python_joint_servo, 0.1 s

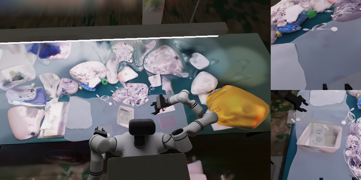R joints 33 68 -97 -109 -81 -85 136, 283 -128 220, 6 53 -84, 100 0 7, 63. L joints 67 -103 120 122 177 11 -164, 183 320 55, 73 13 -67, -19 -91 -38, 40. Camera -142 33 1376, 46 -2 -89, -5 -100 0
right.servo_j([0.581, 1.180, -1.686, -1.896, -1.418, -1.478, 2.375])
right.gripper.move(0.063)
left.servo_j([1.177, -1.802, 2.095, 2.126, 3.094, 0.187, -2.863])
left.gripper.move(0.040)

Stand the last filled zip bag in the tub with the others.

right.gripper.move(0.064)
left.servo_j([1.327, -1.709, 2.104, 1.919, 3.097, -0.287, -2.532])
left.gripper.move(0.036)
